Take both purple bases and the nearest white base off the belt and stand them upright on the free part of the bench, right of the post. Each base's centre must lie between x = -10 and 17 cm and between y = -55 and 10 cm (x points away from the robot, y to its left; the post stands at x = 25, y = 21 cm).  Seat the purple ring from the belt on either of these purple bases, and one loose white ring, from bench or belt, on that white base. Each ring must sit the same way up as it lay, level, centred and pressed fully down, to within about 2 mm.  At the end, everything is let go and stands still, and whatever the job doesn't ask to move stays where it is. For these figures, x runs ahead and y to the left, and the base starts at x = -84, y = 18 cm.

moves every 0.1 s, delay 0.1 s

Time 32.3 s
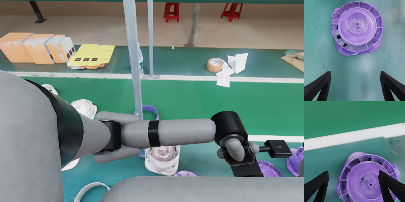C546 R644630319514580558598497481070e582607233 L571626298554584497495500400069e466579299

R459502535499483499500 L429495512
R458503536499483499495 L428496512
R458499537500484498500 L428497512501499500500
R460499536501486497500 L427498512
R459500535501487498500 L427498513e448432463
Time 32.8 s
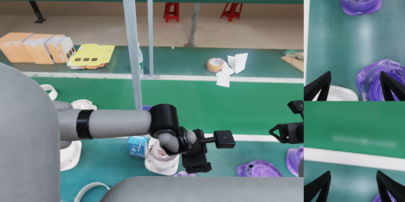C546 R622632337495581558599498511064e586606236 L537622302556583497495500400069e433560292

R459499534501489498500 L428496517e460431459
R459498533501490497500 L429494520
R457498532500490498493 L430493522501499501500
R458498530500491498493 L431495521
R458497529501492497495 L430497526
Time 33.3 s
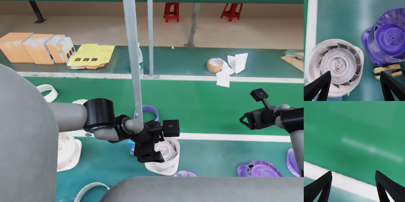C546 R598633353485581556595496531059e589605246 L505620309557582497495499400069e414533272

R457499526500493497500 L431495529
R455500525500493498500 L434494530500494501500
R456498525500493498500 L436494532500490500500
R454497522500493498495e497494529 L440493534500485499500
R452496521501493498495 L442494536500482500500
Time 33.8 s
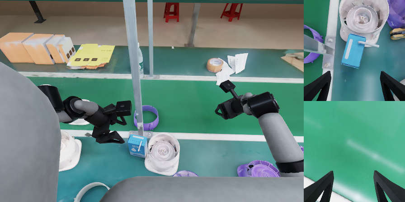C546 R575634365480583553589493545055e589602259 L472617325556583504505501400069e412522260

R451496519501494498495 L447495536499478500500
R449497516500494498500 L451495538499476499500
R450495514501495497500 L455496538499475500500
R450494513501495497500 L456497540500474500500
R447495510501495498500 L464497538501475499500
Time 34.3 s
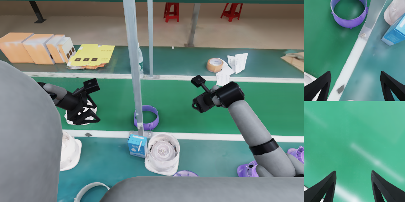C546 R551633372477583550583490555049e584600271 L448614343552583523541500409069e411521259

R447495510501496498500 L466499537501475500500
R447495510501496499494 L465502535500475500500
R447495510501497499494 L465502536500475499500
R448495510501498499495 L466505535501475499500
R447496509500498499500e466493520 L466508535501475500500
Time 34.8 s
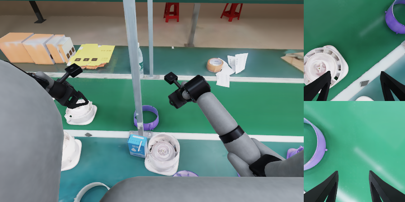C546 R522632377475584548578488561042e569599283 L427613363535582546580500440069e412526267

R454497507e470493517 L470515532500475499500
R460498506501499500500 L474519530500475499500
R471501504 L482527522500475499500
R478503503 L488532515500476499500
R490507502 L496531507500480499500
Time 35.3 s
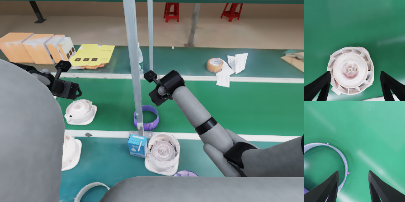C546 R503632380475584548577487563041e555596289 L411621378510581558598501481069e414536276

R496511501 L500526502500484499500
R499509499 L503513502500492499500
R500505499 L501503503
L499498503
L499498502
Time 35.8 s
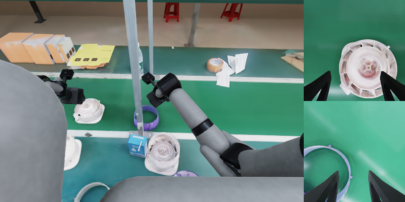C546 R501635380475584548577487563041e553597289 L411630378501581558600500499069e415543280

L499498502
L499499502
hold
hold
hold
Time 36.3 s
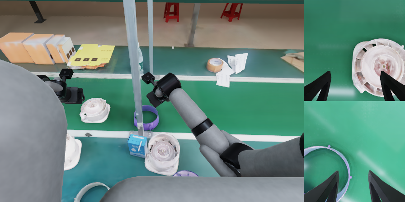C546 R502634380475584548577487563041e553597289 L411629379500581558600500499069e416543280

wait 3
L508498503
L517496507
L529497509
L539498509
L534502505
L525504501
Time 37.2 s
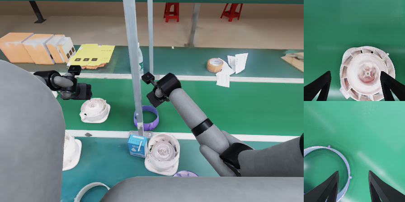C546 R501634380475584548577486563041e553597289 L421627383499580559600500500069e417544282

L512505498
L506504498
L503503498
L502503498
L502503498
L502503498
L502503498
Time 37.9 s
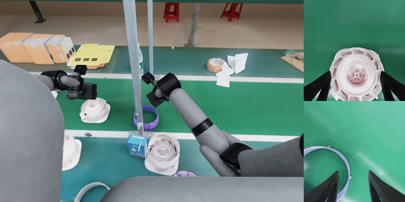C546 R501634380475584548577486563041e553597289 L425627383500581559600500500069e418545284

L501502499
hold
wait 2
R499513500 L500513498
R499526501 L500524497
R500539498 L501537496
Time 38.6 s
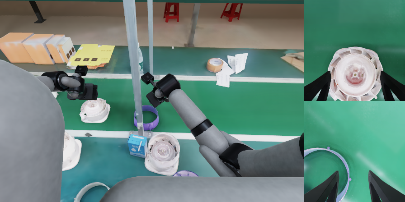C546 R501637381475583549576486563041e553597289 L426629383500581559600500500069e418546284

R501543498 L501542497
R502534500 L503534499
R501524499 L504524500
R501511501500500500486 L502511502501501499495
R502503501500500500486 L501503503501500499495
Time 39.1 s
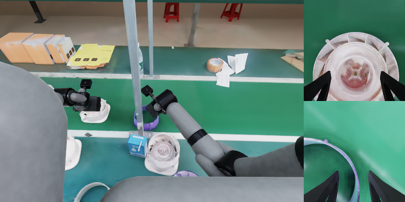C546 R500652380475584548576486564038e550600285 L426645381499582558600501500069e421555286

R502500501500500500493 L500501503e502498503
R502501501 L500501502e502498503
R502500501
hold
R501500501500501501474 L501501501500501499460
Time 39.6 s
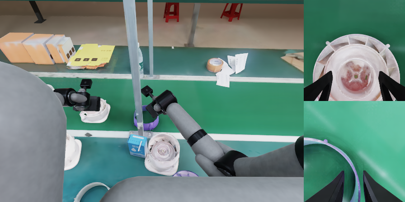C546 R500653380475584548576486564026e550600285 L426645381499581558600501500065e421554286

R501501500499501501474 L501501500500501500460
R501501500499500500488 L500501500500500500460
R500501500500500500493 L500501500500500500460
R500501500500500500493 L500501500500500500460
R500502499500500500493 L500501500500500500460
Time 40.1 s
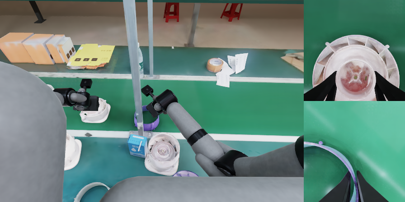C546 R500652380475584548576486563008e550600286 L426645382500581559600500499049e421554286

R500492499 L500492500
R500483499 L500483500
R499470501 L500469501
R498464501 L494461501
R497467502 L492463502
